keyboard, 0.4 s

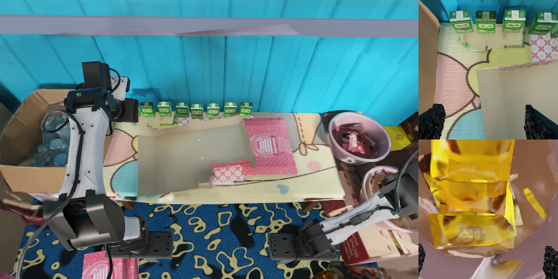R 676 757 275, 4 100 2, 90 -2 -44, 94. L -252 589 487, 0 82 57, 100 0 -1, 64. Camera 854, 1 83 55, 100 -1 0

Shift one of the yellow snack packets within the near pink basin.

R> f12 s1 L> x1
